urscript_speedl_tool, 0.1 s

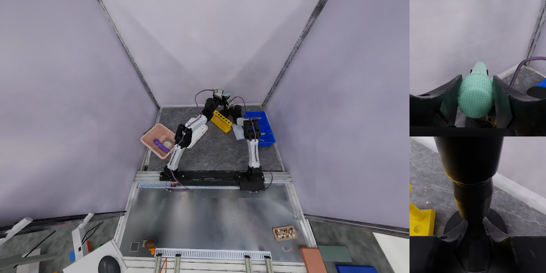R 159 897 804, -60 20 78, 79 0 61, 16. L 127 654 746, 57 -19 80, 82 4 -58, 45. Camera 955, -3 87 49, 100 4 0

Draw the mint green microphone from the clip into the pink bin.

speedl(in_tool([-0.001, -0.011, 0.005, 0.02, -0.02, 0.01]), a=5) # right
rq_move(255) # right
speedl(in_tool([-0.024, -0.003, -0.004, 0.01, -0.09, 0.00]), a=5) # left
rq_move(255) # left
